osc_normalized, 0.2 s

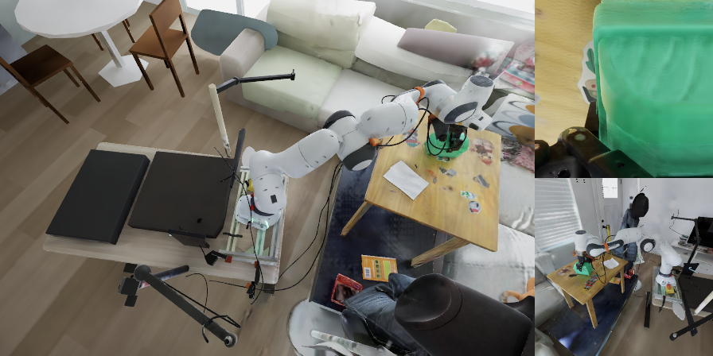R 756 337 585, 24 -1 -97, -5 100 -2, 77. Camera 68 -441 1499, -7 47 -88, 99 15 0

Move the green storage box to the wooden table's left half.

[0.002, 0.000, -0.038, 0.000, -0.006, -0.001, 0.17]
